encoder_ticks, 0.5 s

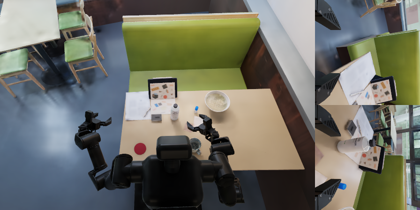R joints 24 -17 -12 -144 -12 49 29, 438 -191 145, 77 46 -43, 51 -86 -1, 108. L joints -1 26 35 -112 -11 52 -69, 481 464 139, 76 -29 -59, -36 -93 0, 108. Camera -171 49 1343, 52 1 -85, -2 -100 -2
2316,1855,1915,407,1912,2605,2379,108,2040,2349,2447,774,1924,2640,1265,108

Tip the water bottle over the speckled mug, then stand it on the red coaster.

2271,1814,1993,487,1890,2519,2362,108,2040,2349,2447,774,1924,2640,1265,108
